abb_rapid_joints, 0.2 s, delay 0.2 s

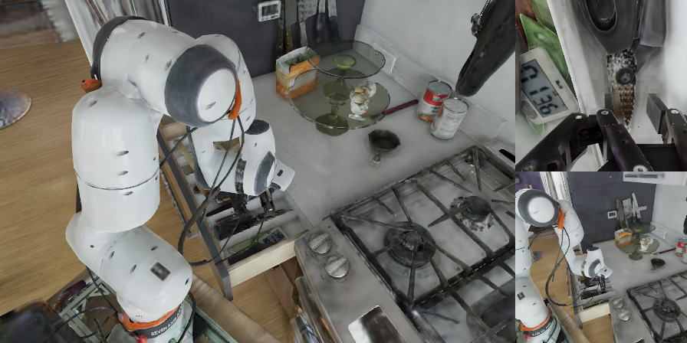R joints 3 14 -3 -153 -23 172 58, 418 8 -116, 6 -7 -100, 60 80 -2, 35. Camera -89 -359 779, 52 41 -75, 62 -78 0
MoveAbsJ [2.6,13.8,-3.0,-153.4,-22.8,171.7,58.3], vmax, fine, tool0;
g_MoveTo 35.0;

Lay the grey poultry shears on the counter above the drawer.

MoveAbsJ [3.9,16.6,-4.8,-152.7,-24.1,174.0,60.1], vmax, fine, tool0;
g_MoveTo 35.3;
